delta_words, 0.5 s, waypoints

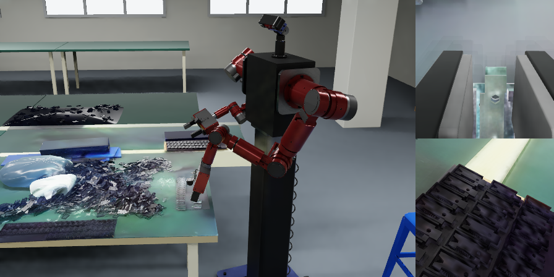R -97 761 2205, -85 41 -33, -46 -28 84, 78. L -53 831 1578, -31 95 2, 6 0 100, 14. Camera 855, 0 34 94, 100 0 0

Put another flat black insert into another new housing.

L right 2 up 22 tipaway 0 open 22
